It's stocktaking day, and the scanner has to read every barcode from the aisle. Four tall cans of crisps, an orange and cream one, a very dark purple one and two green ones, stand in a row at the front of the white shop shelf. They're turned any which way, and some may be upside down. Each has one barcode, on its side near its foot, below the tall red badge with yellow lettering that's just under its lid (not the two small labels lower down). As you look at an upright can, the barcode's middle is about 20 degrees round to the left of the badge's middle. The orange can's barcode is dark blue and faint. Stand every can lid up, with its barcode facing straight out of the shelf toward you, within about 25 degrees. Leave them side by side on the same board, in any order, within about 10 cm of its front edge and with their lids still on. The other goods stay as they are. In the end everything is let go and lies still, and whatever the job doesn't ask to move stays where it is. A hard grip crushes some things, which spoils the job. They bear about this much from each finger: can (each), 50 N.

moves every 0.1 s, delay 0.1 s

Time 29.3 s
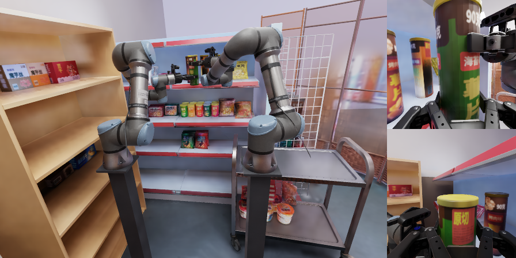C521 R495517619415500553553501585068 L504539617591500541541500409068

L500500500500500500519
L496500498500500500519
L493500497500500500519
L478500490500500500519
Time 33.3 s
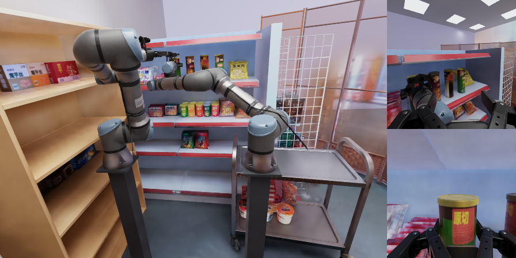C521 R463521673511500599599500489076 L460497581569500572572500431087

R497498459
R503503442
R510509431501501500500
R528523433501502500500
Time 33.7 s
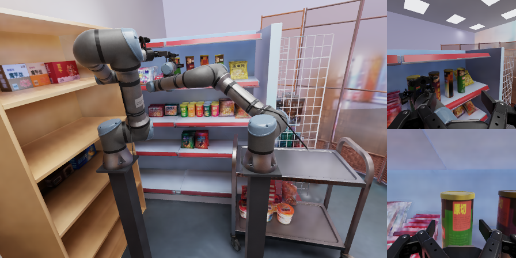C521 R463522665511501599599500489088 L460497581569500572572500431087

R545534439500504500500
R560545450500505500500
R570552459500505501500
R566548468500505501500
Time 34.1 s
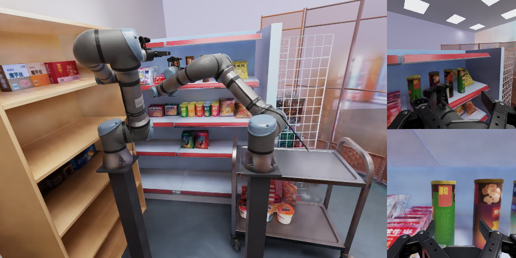C521 R474531650514500599599499486088 L460497581569500572572500431087

R561543476500504501500
R545530483500503501500
R531519489
R518510493
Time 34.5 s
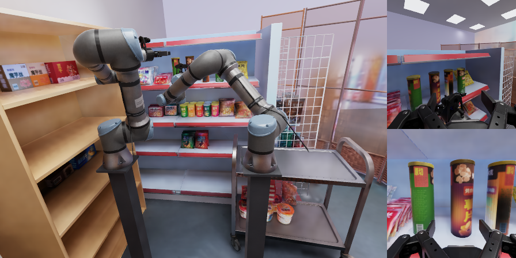C521 R487541645517501599599500483088 L460497581569500572572500431087

R510504496
R505501497
R503499498
R502498499
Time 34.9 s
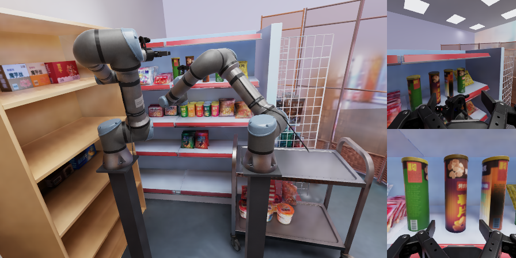C521 R489543644517501598598500483088 L460497581569500572572500431087

R501498499
hold
hold
hold
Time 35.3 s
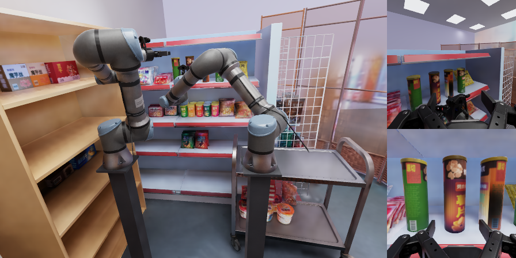C521 R489542643517501598598500483088 L460497581569500572572500431087

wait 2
R500500507
R501501514
R504501532
R508504549
R510504558
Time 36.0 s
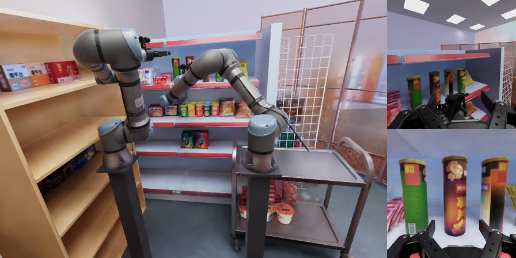C521 R490542647517500598598501483088 L460497581569500572572500431087

R511504563
R510503554
R508503545
R506503532
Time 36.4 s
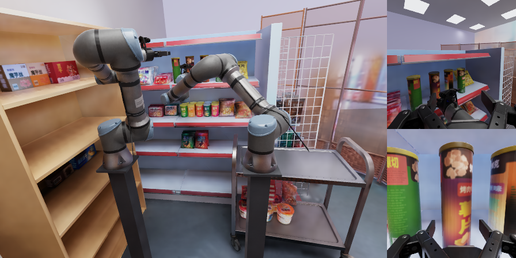C521 R492542660517500598598501483088 L460497581569500572572500431087

R504504522
R502504514
R501504508
R501504505
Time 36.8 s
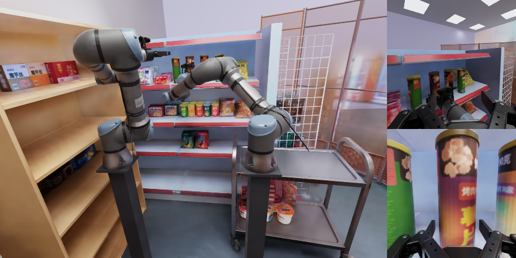C521 R493542667517500598598501483088 L460497581569500572572500431087

R500504503
R500504502
R500503501
R500503501
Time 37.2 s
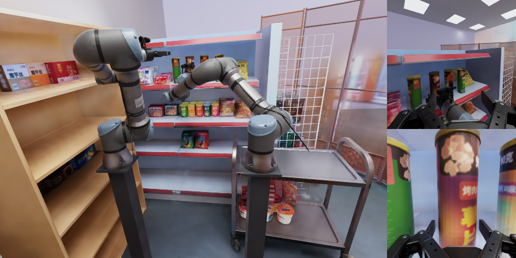C521 R493542667517500598598501483088 L460497581569500572572500431087

hold
hold
hold
hold
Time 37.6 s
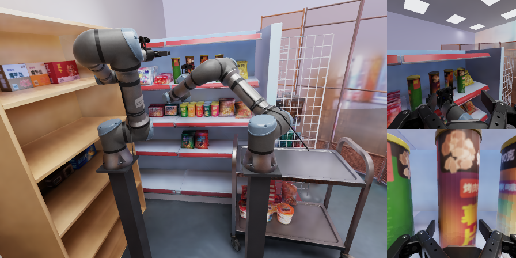C521 R493543668517501598598500483088 L460497581569500572572500431087

hold
R500499499501500500460
R500498499501500500460
R500499499501500500460
hold
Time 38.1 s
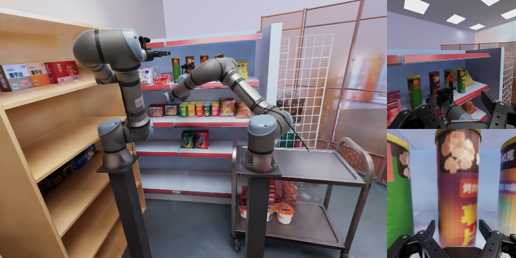C521 R493543667517500598598500483081 L460497581569500572572500431087

R500497500500500500463
R500494499500500500475
R498491489500500500475
R496488479500500500475
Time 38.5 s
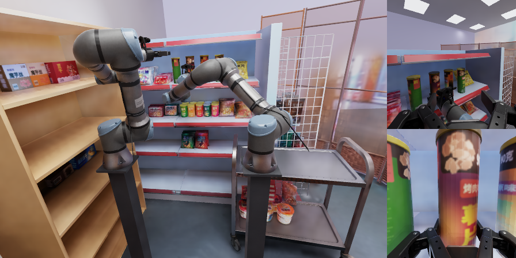C521 R493542667517500598598500483068 L460497581569500572572500431087

R492489457
R489490438
R487493419500498500490 L504504504500501500500
R485495406500496500490 L508507508500502500500
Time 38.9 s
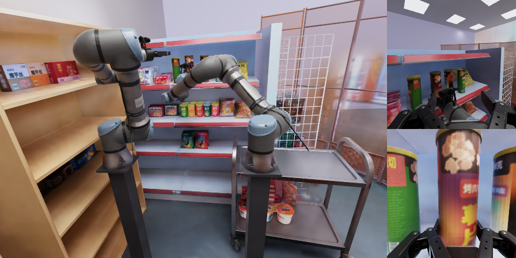C521 R492541659517500598598500483068 L460497581569500572572500431087

R488496401500488500490 L521517520500506500500
R492497400500480500490 L531526531500509500500
R499497414500468500490 L545537544500513500500
R505497427500458500490 L554546554500516500500
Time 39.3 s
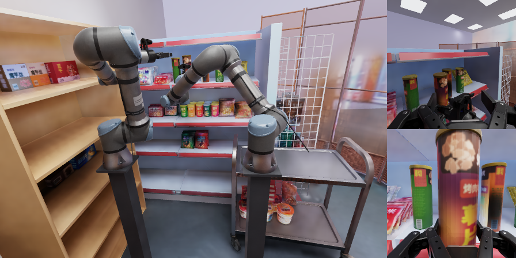C521 R488540633506500600600500494068 L465501587573500568568500427087

R511497448500450500490 L557548556500517500500
R516498463500446500490 L556548555500517500500
R519498474500445500490 L546540544500514500500
R520498480500445500490 L536531534500511500500
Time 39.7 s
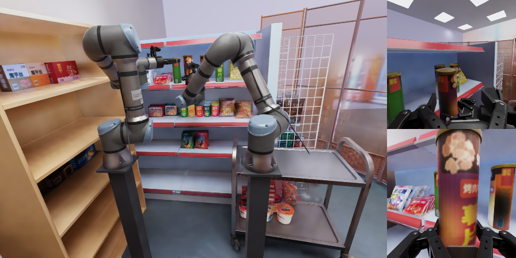C521 R490540623465500594594500535068 L478512600582500558558500418087

R519498484500451500490 L524521521500507500500
R518498486500457500490 L514512512500504500500
R515498490500469500490 L508507506
R511500493499479500490 L504503503
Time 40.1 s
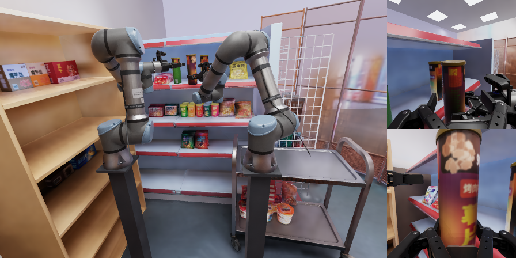C521 R494539620432500573573500568068 L483517605585500553553500415087

R507500496499488500490 L502502501
R504501498499494500490
R502501499499497500490
hold
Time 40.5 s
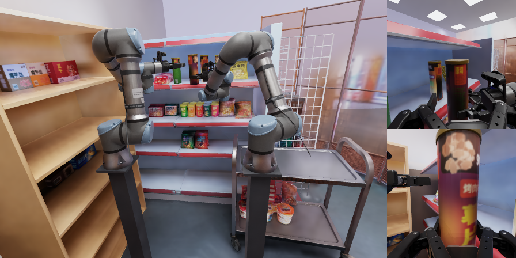C521 R496539619425500566566500575068 L483517606585500553553500415087

hold
hold
hold
hold
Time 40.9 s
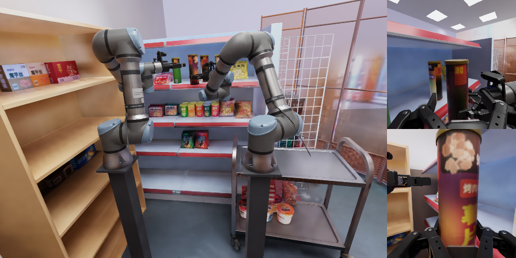C521 R496539619424500566566500576068 L483517605585500553553500415087

hold
L506498502
L513497504
L528497514
L542498523
L549499529
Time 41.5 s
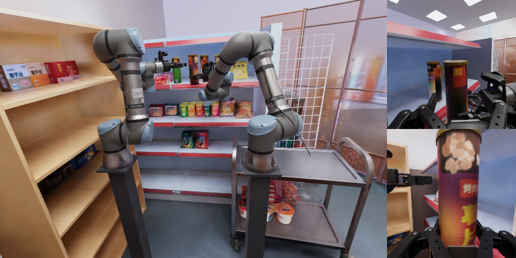C521 R496540619425501566566500575068 L488517607585500552552500415087

L553500532
L546500528
L538500523
L527500516
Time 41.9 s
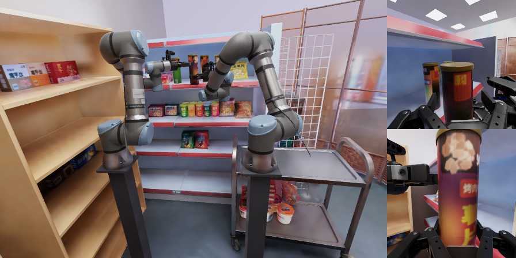C521 R496540619425500566566500575068 L499516614585500552552500415087

L518500511
L511501507
L506501504
L503501503
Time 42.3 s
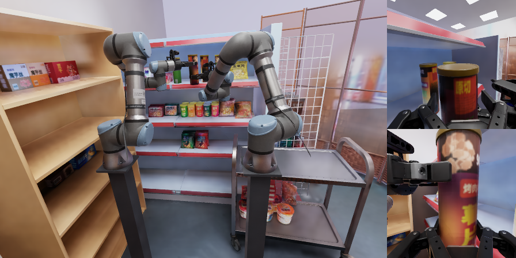C521 R496539619425500566566500575068 L504516617585500552552500415087

L502500502
hold
hold
hold
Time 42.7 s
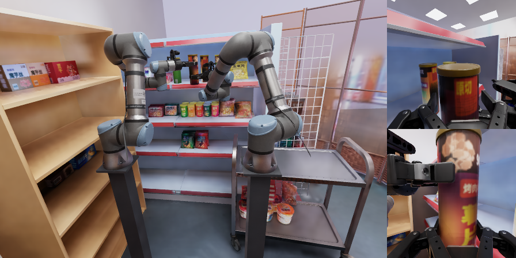C521 R496539619425500566566500575068 L504516617585500553553500415087

hold
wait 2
L499500500500500500460
L499500500500500500460
L499500500500500500460
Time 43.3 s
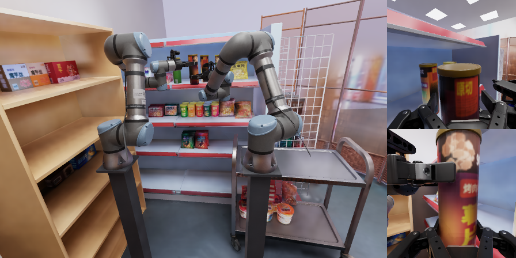C521 R496539619425500566566500575068 L504516617585500553553500415087

hold
L499500500500500500464
L499500500500500500475
L500500500500500500475
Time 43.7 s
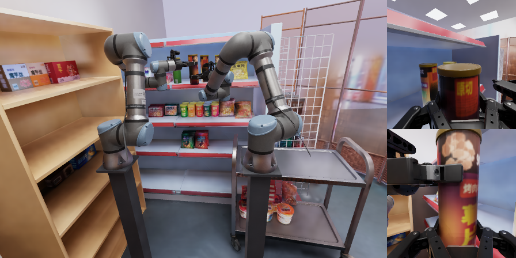C521 R496539619425500566566500575068 L504516617585500553553500415068

R500500500500500500520 L500500500500500500475
R500500500500500500520
R503500498500500500520
R506500495500500500520
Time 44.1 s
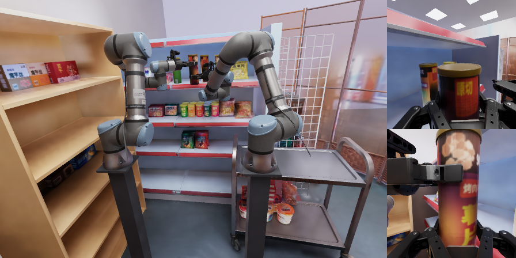C521 R496539619425500566566500575069 L504516617585500553553500415068

R519500485500500500519 L497500500500497500490
R530500474 L495500501500493500490
R543501473500506500500 L487500503501483500490
R552501475500511500500 L481499504501474500490
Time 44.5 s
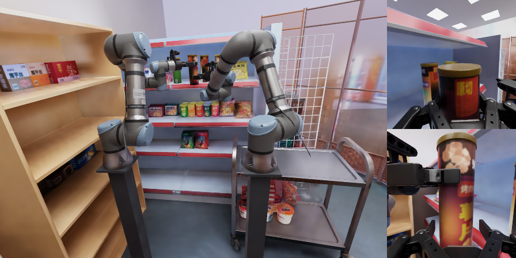C521 R499539616425500566566500575088 L503517618584500555555500416068

R559503493500523500500 L473499507501462500490
R564504509500532500500 L466499510500454500490
R568505526500542500500 L464499523500449500490
R572505536500549500500 L463499535500447500490
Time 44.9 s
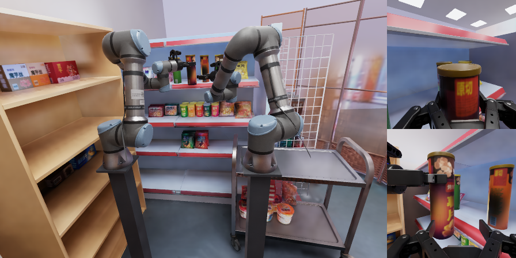C521 R515540614440500580580500560088 L497517621561500579579500439068

R575506542500553500500 L471499556500453500490
R577506544500556500500 L480499574500459500490
R573506541500553500500 L493500588500471500490
R567507538500550500500 L504500597500481500490
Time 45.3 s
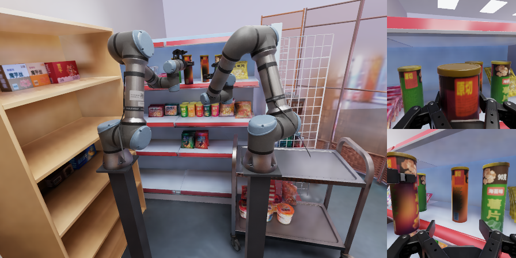C521 R531540624474500597597500526088 L490516633530500595595500470068

R553507529500540500500 L510500596500489500490
R540506522500531500500 L514501592500494500490
R525505513500520500500 L512503574500497500490
R514504508500512500500 L509505557
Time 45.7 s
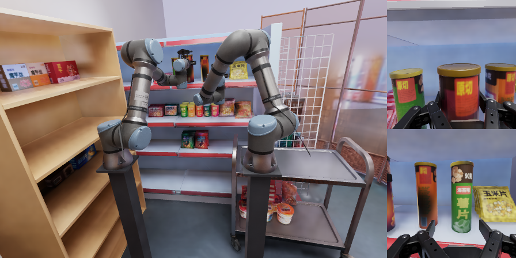C521 R545541632513500599599500487088 L492517658518500598598500482068

R507503504499506500500 L506508537
R502503502 L504510522
R500503501 L502509511
R499503501 L501507506
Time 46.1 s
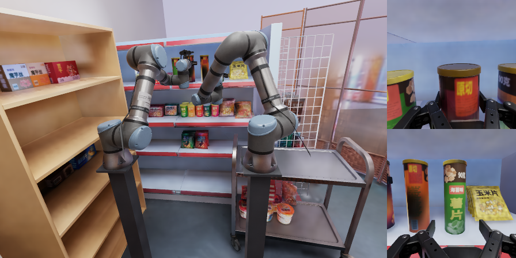C521 R547542633518500598598500482088 L494518666517501598598500483068

R499502501 L501504503
L501502501
hold
hold
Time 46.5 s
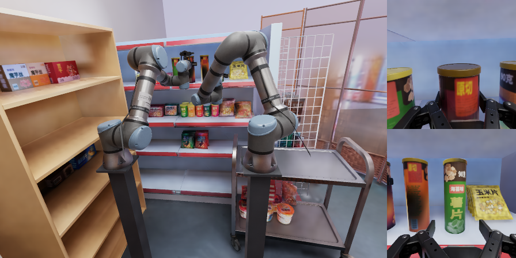C521 R547542634518501598598500482088 L494519667517500598598500483068

hold
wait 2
R502500506 L500500500500500500519
R503500513 L500500500500500500519
R507500531 L499500496500500500519
